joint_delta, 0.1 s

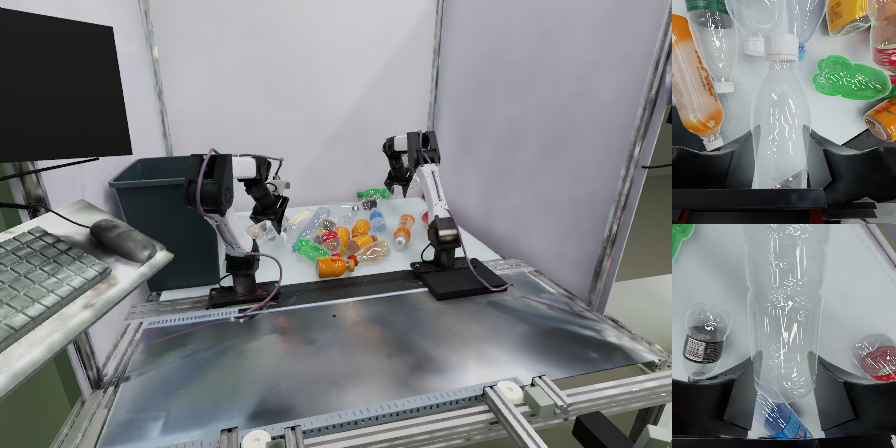R joints -1 135 122 -53 21 40, 532 -357 104, 39 -37 -84, -71 -70 -2, 55. L joints -21 57 43 -44 8 14, 206 210 127, 44 -33 -83, -60 -80 0, 51. Camera -994 251 608, 91 -19 -37, -22 -98 -2

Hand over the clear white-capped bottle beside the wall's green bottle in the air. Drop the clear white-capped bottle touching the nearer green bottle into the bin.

R500476520489501500460 L497491514477500501460
